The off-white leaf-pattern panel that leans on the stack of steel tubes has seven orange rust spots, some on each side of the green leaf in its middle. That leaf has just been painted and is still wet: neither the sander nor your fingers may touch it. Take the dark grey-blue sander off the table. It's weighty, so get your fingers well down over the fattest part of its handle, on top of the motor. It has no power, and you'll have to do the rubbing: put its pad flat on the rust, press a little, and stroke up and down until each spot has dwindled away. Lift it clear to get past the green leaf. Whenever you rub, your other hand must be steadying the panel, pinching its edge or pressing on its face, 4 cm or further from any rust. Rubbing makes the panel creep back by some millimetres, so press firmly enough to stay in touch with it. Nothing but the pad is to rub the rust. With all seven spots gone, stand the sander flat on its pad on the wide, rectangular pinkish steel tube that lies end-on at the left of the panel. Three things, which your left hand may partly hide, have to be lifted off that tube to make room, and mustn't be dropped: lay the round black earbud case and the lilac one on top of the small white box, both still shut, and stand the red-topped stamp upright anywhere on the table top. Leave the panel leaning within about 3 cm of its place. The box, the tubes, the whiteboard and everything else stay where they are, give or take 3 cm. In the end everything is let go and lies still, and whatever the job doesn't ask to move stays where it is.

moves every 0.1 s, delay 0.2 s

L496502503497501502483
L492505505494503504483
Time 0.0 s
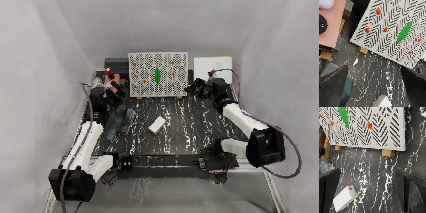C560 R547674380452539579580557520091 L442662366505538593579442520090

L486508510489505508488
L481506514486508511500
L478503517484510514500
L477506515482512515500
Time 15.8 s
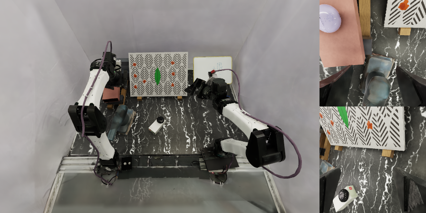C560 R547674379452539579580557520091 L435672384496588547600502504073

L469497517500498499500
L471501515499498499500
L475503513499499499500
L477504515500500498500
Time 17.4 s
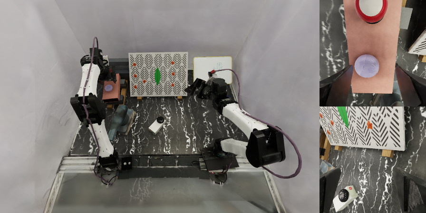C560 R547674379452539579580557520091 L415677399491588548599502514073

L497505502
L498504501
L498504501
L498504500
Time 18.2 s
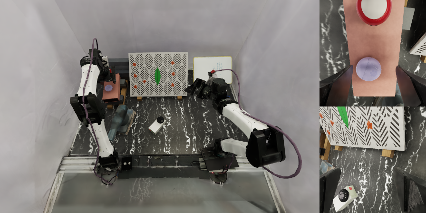C560 R547674379452539579580557520091 L414678400493588548599501513073

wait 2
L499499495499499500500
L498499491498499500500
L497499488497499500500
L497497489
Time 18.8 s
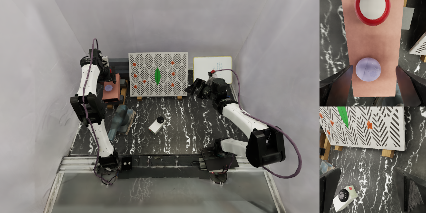C560 R547674379452539579580557520091 L414679400494588547599501512073

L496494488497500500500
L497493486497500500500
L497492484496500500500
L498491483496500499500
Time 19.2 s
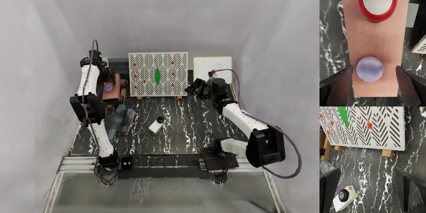C560 R547674379452539579580557520091 L413681398493589545599501512073

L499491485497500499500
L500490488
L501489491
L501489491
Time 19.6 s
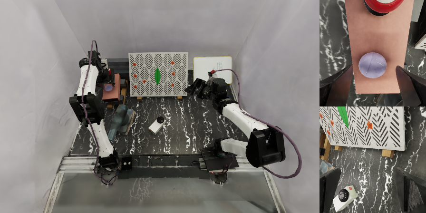C560 R547674379452539579580557520091 L412681396494591542599501512073

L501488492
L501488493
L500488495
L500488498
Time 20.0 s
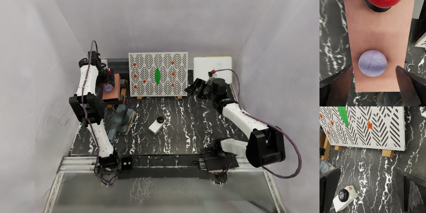C560 R547674379452539579580557520091 L413682395495591540599501512073

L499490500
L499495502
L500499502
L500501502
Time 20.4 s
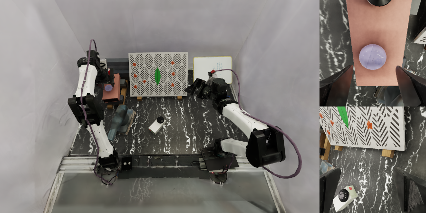C560 R547674379452539579580557520091 L413679393494591541599501512073

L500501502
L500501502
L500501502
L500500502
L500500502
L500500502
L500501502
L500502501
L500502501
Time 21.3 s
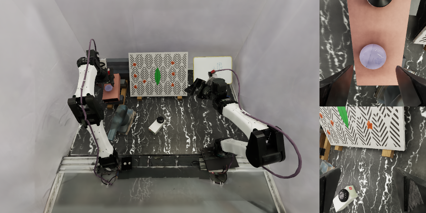C560 R547674379452539579580557520091 L413678394494591542599501512073

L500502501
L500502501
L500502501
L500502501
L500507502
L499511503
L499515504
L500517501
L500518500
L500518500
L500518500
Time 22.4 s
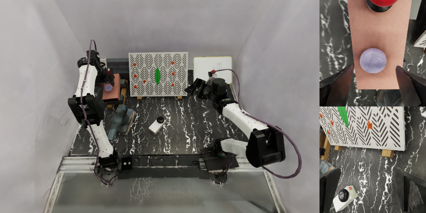C560 R547674379452539579580557520091 L412679395494590543599501512073

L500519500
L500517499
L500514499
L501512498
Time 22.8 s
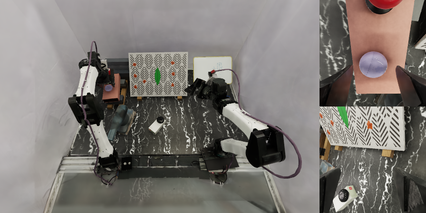C560 R547674379452539579580557520091 L412682396494590544599501512073

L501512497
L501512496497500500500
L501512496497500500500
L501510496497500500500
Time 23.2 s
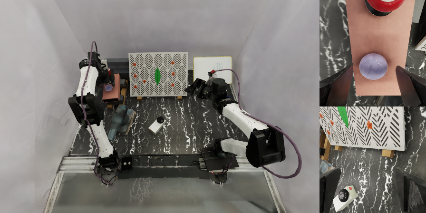C560 R547674379452539579580557520091 L412682396494589544599501512073

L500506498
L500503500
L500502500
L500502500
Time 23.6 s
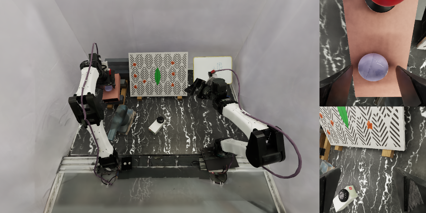C560 R547674379452539579580557520091 L412684395494590542599501512073

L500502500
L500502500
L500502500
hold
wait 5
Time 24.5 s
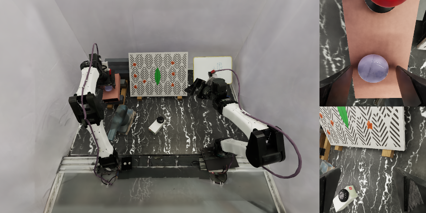C560 R547674379452539579580557520091 L412685395494591542599501512073

L500499500500500500460
L500499500500500500460
L500499500500500500460
L500499500500500500460
L500499500500500500460
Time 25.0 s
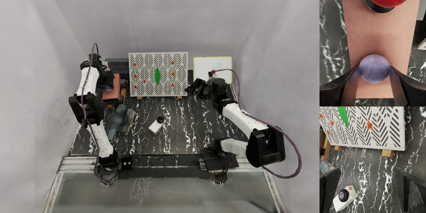C560 R547674379452539579580557520091 L412685395494591542599501512050

L500499500500500500460
L501487499
L502476498
L514472489500503500490
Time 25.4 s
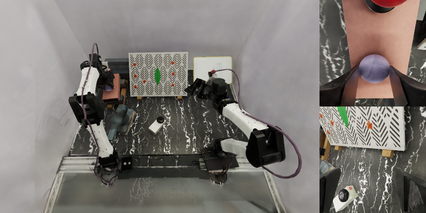C560 R547674379452539579580557520091 L412685395494591542599501512050

L525475479500506500490
L533483469498508500490
L539482464500510500490
L539480465503510500490
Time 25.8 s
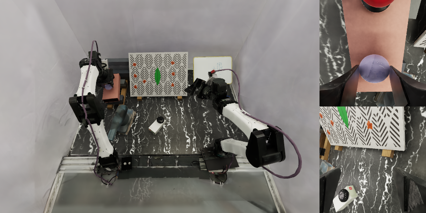C560 R547674379452539579580557520091 L415681394495591541599501510050

L537482467504510500490
L526485479505507500490
L527488482505507500490
L529491481505507500490
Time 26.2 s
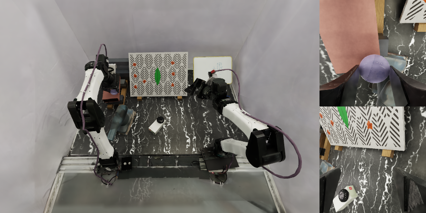C560 R547674379452539579580557520091 L427679382499593538600501500050

L536493474504509499490
L529489480505507499490
L529487481506507499490
L529489481506506499490
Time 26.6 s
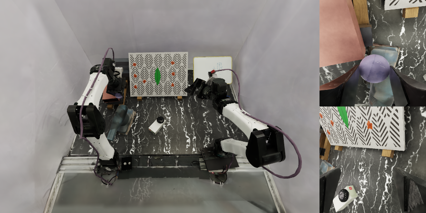C560 R547674379452539579580557520091 L435680376502593537600501492050

L534493474504507499490
L528492479504506499490
L529491480505505498490
L528492479505504498490
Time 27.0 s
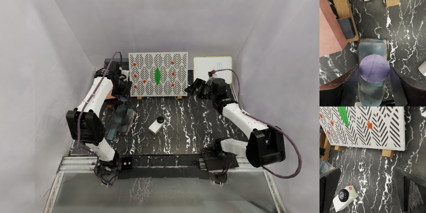C560 R547674379452539579580557520091 L446679368507592538598501480050

L533495473504505498490
L527494479504504499490
L528493479504504498490
L527494479504503499490
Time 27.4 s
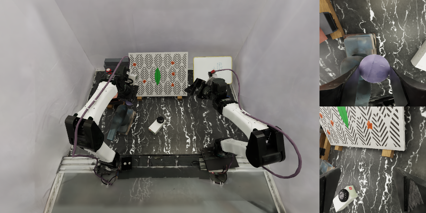C560 R547674379452539579580557520091 L456678361510592538596501471050

L531496474503504499490
L526496479503503499490
L526495479503503498490
L525496478502503498490
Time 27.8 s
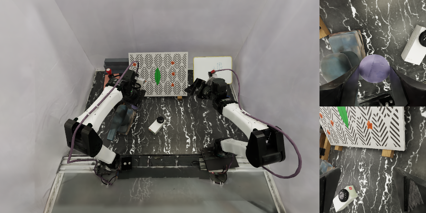C560 R547674379452539579580557520091 L465678354514592537593501463050

L530497473502504498490
L525496477502503498490
L524500477502503498490
L524505478502502499490
